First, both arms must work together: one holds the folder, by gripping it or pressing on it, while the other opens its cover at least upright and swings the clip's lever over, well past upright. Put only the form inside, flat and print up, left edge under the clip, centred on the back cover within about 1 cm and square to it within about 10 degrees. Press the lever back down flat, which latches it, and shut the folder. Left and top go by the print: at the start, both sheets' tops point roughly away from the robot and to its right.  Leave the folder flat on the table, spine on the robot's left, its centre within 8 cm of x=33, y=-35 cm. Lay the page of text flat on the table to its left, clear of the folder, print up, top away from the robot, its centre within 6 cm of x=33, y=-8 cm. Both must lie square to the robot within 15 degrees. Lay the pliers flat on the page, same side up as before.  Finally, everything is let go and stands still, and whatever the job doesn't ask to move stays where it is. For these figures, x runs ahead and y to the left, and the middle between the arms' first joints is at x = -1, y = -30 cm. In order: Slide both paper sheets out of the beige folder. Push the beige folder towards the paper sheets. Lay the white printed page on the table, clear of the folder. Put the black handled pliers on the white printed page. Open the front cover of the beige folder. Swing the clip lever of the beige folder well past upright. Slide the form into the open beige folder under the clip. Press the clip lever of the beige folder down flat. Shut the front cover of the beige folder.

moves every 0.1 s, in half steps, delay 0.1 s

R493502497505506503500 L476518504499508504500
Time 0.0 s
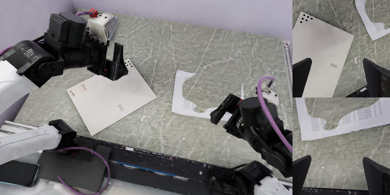C562 R564648309505569573589531465091 L476622343555560558580481443090

R486504493508514506500 L452536505500518508500
R482506492512520507500 L432554508501526512500
R486504493514528509500 L430556500501536514492
R495502497516534508500 L439554494503546512492
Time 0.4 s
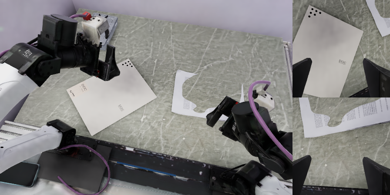C562 R560649307503568574588533466091 L467628346553563557581484443089

R500502498518538508500 L444552491503550512493
R507502503514534505500 L469538489502544508500
R512502505505528497500 L470540487501544506495
R519498512500522490500 L464540488501546506495
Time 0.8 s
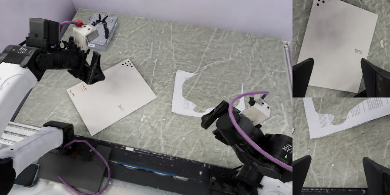C562 R556650306507565576583539460091 L456635347555567549573489433082

R515496513494516483500 L445552494500544508500
R511486512497512488500 L461540493499536504500
R506476515497510488500 L467538489501540504495
R506474515497508488500 L464536488505542503495
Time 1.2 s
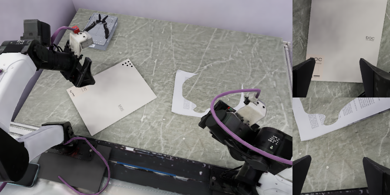C562 R557654306516569571583529453091 L447643348558572539563491423077

R506478515494508483500 L449544492503542505500
R507480513497508486500 L463532492502534501500
R509482510494506485500 L466530494504536501495
R509482510494506485500 L461526499506538501495
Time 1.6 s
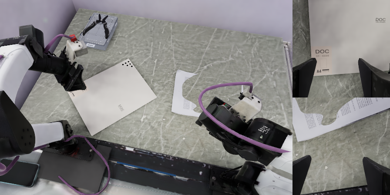C562 R557654306522572566585519451091 L438652347558576530553493415072

R507476513494506483500 L445536503507538503500
R507478513497506486500 L462520505506530501500
R509482512495506487500 L459516510511532504495
R513486511494506483500 L451516511510534506495
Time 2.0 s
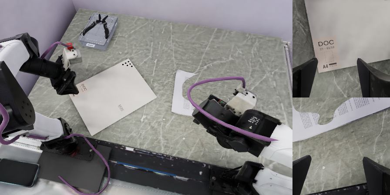C562 R556654307527574561586511449091 L431659347560577522541494409068

R511484512492506483500 L433530512506536509500
R510486514490508486500 L424542508503536512495
R513490511489510488500 L423542504503538514495
R515490511490512492500 L423540504503538514500
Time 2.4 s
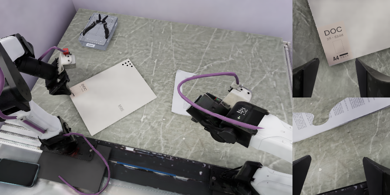C562 R557654308533576557585503447091 L422666349559579515530496405062

R515496511488522503491 L445522503504530509500
R515500511489534513491 L469506499503520503500
R517506512491542521487 L489490496502514501500
R515508513491546525493 L496486499500508498500
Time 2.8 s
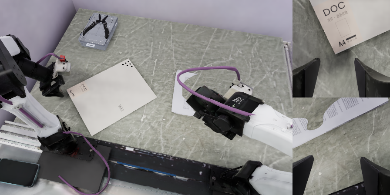C562 R559656310538579548578500438081 L414671350556582509517499402061

R515512513490548527489 L498486499
R514514515490548529493 L499486496
R512514518491548531489 L503488493
R510514518493548530494 L504492491495498495500
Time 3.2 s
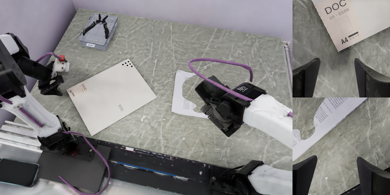C562 R563659311539586533561503421069 L413670351556582509514501401061

R507514521495548530490 L504496493
R506514525495548530493 L503498497
R506514527495548532489
R509512529495550532493
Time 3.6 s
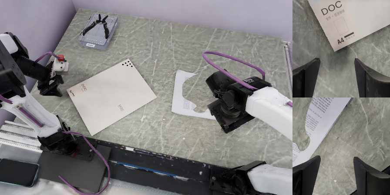C562 R566664312534592518540503408058 L413670350557582507514498401061

R509512529497550531489
R506512527495548530493
R504510528497546530489
R504508526496540526494
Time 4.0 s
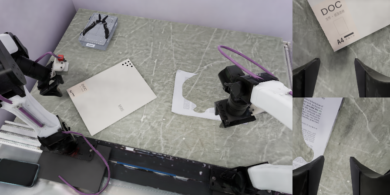C562 R570669315523597504512502401045 L413670350557582507514498401061

R502504524499536523495
R499496521502524516500
R498496519501522514494
R503496520499522513494
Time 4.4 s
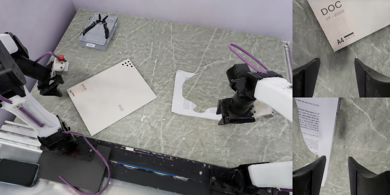C562 R570670316515599501499501400039 L413670350557582507514498401061

R507502519497526513495
R509502520497526515500
R504496518500520510500
R499492515502514508500
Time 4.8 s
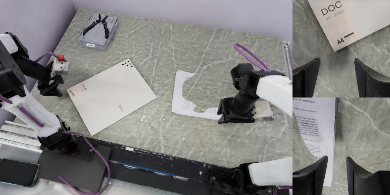C562 R571672318510599497489498401034 L413670350557582507515498401061

R497488513503508503500
R499488513502506501500
R500488510
R500488510
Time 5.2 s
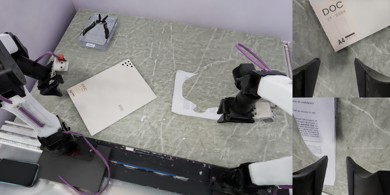C562 R571672318508600497486498401034 L413670350557582508515499401061

R500490508
R500494502
R501498496
R500502492
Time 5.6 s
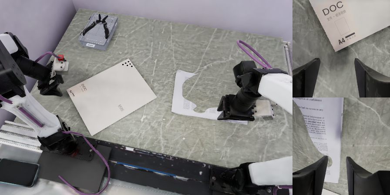C562 R571671320507600499484500401034 L413670350557582508515499401061

R501502494
R501502496
hold
hold
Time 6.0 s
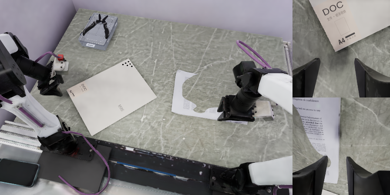C562 R571671319507600498484499401034 L413670350557582508515499401061

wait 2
R500514500 L505512497
R500524500 L509522496
R500532498 L513528495
R500530498 L516528490
R501530496 L519528485
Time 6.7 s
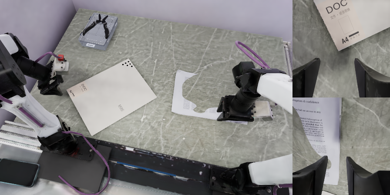C562 R571673320507600497484498401034 L413671351556582510516501401061

R501528496 L519528485
R499530496 L523530484
R499532494 L524532482495502497500
R499532496 L525532484495502497500
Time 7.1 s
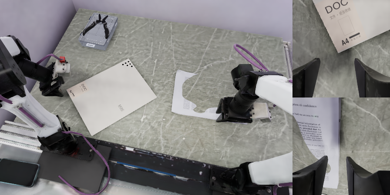C562 R571675320507600497484498401034 L413673351556582511517502401061

R499528496500500502500 L523528484495502497500
R499522496 L519522485495502497500
R499516496 L517518486495502497500
R501512494 L517516484493502496500
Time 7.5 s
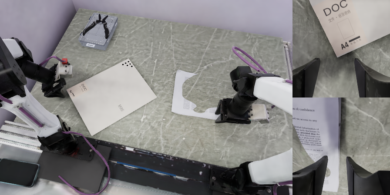C562 R571678320507600497483498401034 L414675351555583511517502401061

R500512492 L518516481493502496500
R500510492500500500466 L518516481493502496500
R499506496500500500466 L517512484495502495500
R500502500502500500478 L510506489
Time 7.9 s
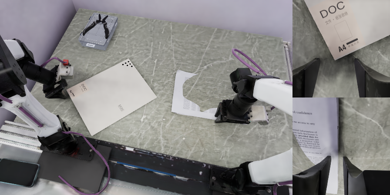C562 R571679319507600498483499401009 L416676349557582509516500401061

R499500496500500498492 L503502497
R499500496500500498492
R500500498500500498492
R501500498
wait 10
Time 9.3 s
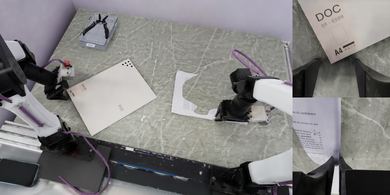C562 R571680319507600498482499402009 L416677349557582509516499401060

R524482498500494500492
R547466499498490500492
R564468503498472500492
R574472516500456500492
R571478531504440501492 L523498494500508500500
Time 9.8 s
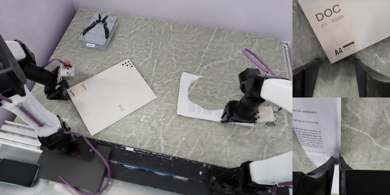C562 R578678317507600495484496401009 L416677349557582509516499401060

R569484533505432503492 L547496489500514500500
R571492532503430503492 L565496480500522502500
R572492534505428503492 L569490480503526503500
R500500500500500500492 L500500500500500500500
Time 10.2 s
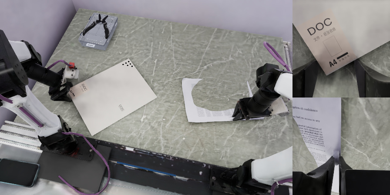C562 R590676319507600496511495401009 L421677348560580505511498401060

R500500500500500500492 L500500500500500500500
R489500498500508500492 L474502504498488499500
R501494512 L475498508499492502500
R504494518506500501492 L479500507500498508500
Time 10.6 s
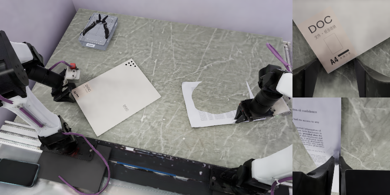C562 R590677317507599493511492401009 L425677347563578504509498400060

R502494518506500501492 L479500507500498508500
R502494518506500501492 L479500507500498508500
R521490528509482502492 L480490511500504516500
R540488538511466504492 L483482514501508522500
R557486548512452505492 L485482514501508520500
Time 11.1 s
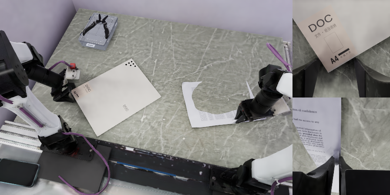C562 R591677317508599494513493401009 L423677347561579504509498400060

R562488553512442505492 L492482510502506516500
R558490554512436507492 L494484508502502510500
R554492553512432507492 L494484508504500507500
R551492560512430507492 L494484508503500505500
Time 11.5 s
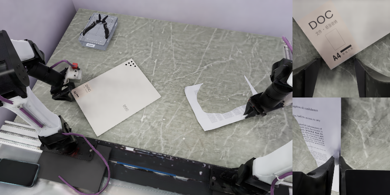C562 R600675322507600497534495406009 L423677348557582501506497400060

R550494564510430508492 L496482507503500505500
R546494571508430506492 L496484507503500505500
R544496572508430506492 L499488504
R542496572506432507492 L502496500
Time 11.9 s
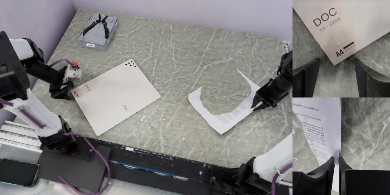C562 R610675332506600503562499422009 L422675349555584503506500400060

R539498571504432507492
R539498571503432505492
R537500571501432506492
R534500566501436506492
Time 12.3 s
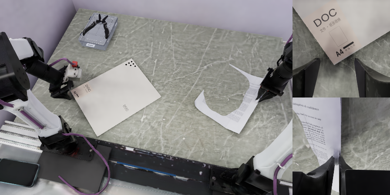C562 R616675342504600504580499440009 L422675349555584503506499400060

R528500559502442508492
R519502547502450508492
R510500533502462508492
R504500528502468508492
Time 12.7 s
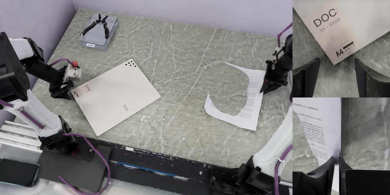C562 R622675350503600505592499460009 L422675349555584503506499400060

R504500528502472508492
R505502532504474507492
R505504532504476507492
R503504528504478507492
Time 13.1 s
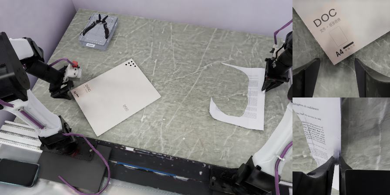C562 R624674352502600504595499470009 L422675349555584503506499400060

R503504530504478507492
R503504530504478507492
R500504527506482507492
R497504521506486507492
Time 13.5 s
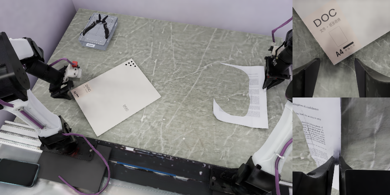C562 R626674355501600503598499478009 L422675349555584503506499400060

R493504516506490507492
R492502516506492507492
R492502516506492507492
R492502516506494507492
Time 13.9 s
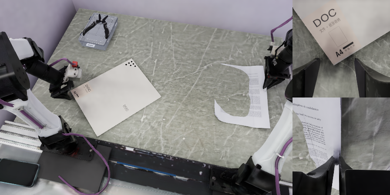C562 R625674355501600503598500480009 L422675349555584502506499400060

R495504515505494505492
R496504511503496503492
R497504507
hold
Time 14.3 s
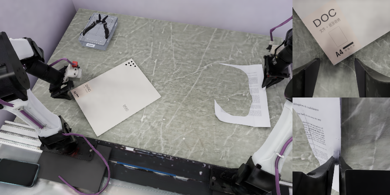C562 R625675357498600505598503483009 L422675349555584502506499400060

hold
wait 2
R506504501501504498492 L521498495503504495500
R513512501501506496492 L544498487502510491500
R516518500501508496492 L562498477502516491500
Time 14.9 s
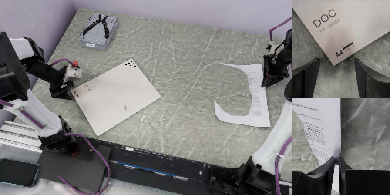C562 R625675357498600505598503483009 L423675349555584502505499400060

R518524500499510494492 L575496468502520491500
R516524498499510494492 L577496461502516491500
R516520496499510494492 L577494459503510493500
R512514497499508496492 L576498455500496492500
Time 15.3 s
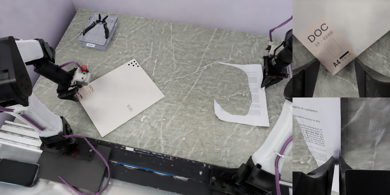C562 R625677357498600505598503482009 L432675346555584496493500400060

R511510495499508496492 L575500453498484492500
R511510493499508496492 L575502453496476491500
R511510493499508496492 L576502457496472491500
R509510494499506496492 L577504459496470491500
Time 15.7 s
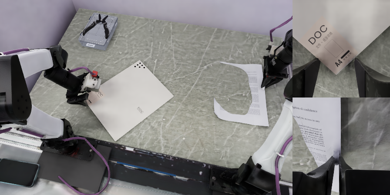C562 R626677358499600506598502480009 L443675339554584498494502400060

R504508493 L575504462496468491500
R501504496 L575506462493468489500
L574506464494466491500
L571508469492466492500
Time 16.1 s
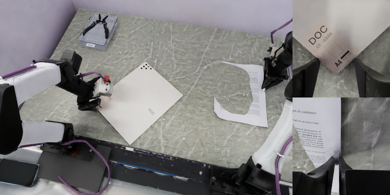C562 R627679357500600505598501478009 L454674334555583504503503400060

R498496500 L568512467492464494500
R498496500 L561518469489464496500
R498496500 L550522470489466496500
R498496500 L538522479491468498500
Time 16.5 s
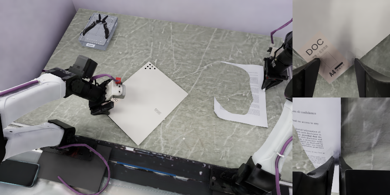C562 R627679357500600505598501478009 L464673330557582508510503401060

R498496500 L520520489494472499500
R498496500 L514520490494476501500
R498496500 L512520491494480501500
R498496500 L514520490496482501500
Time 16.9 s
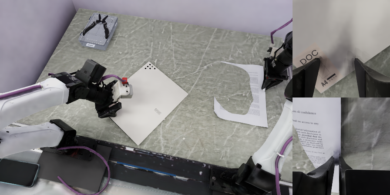C562 R627679357500600505598501478009 L470673329556582512520501402060

R498496500 L512520491498484500500
L511520493498484500500
L511520493498486500500
R500496500 L511520493498486500500
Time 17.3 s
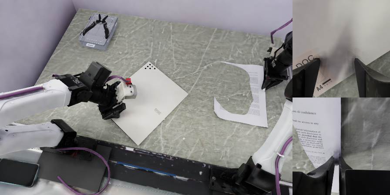C562 R627679357500600505598501478009 L472673328555582514523501403060

L505520495498490500500
L501518496498490500500
L497518497498492500500
L495518497498494500500
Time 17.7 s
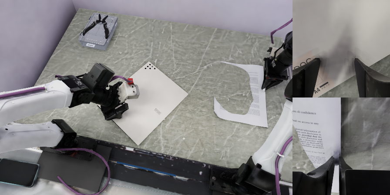C562 R627679357500600505598501478009 L474673327555582515526500403060

L495518497
L495518495
L495518495
L493518496
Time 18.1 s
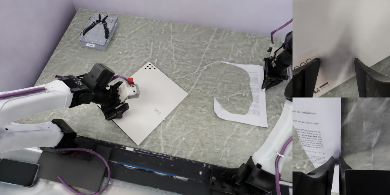C562 R627679357500600505598501478009 L474673328555582516527500404060

L493518496
L493518496
L493518496
L493518496
L493518496
R500498502500500500516 L489492496
R500498500500500500516 L483466498
R500498502500500500514 L456464506498508500500
